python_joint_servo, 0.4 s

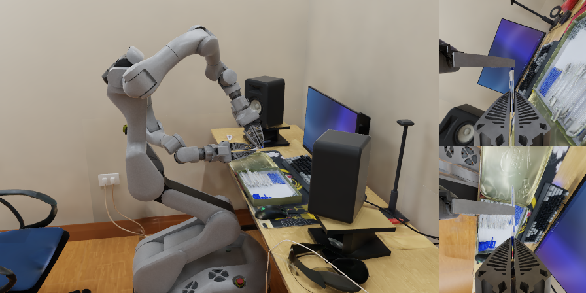R joints 43 15 -129 -92 74 -65 30, 530 -24 177, 41 -34 -85, 90 31 31, 4. L joints 81 19 68 -117 19 72 56, 511 45 133, 99 15 -3, 4 -44 -90, 8. Camera 90 -1757 823, 14 93 -34, 99 -14 0
right.servo_j([0.755, 0.265, -2.253, -1.600, 1.293, -1.127, 0.521])
right.gripper.move(0.004)
left.servo_j([1.413, 0.337, 1.182, -2.050, 0.334, 1.255, 0.969])
left.gripper.move(0.008)

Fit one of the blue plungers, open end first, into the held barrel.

right.servo_j([0.751, 0.277, -2.254, -1.586, 1.292, -1.130, 0.527])
right.gripper.move(0.001)
left.gripper.move(0.000)
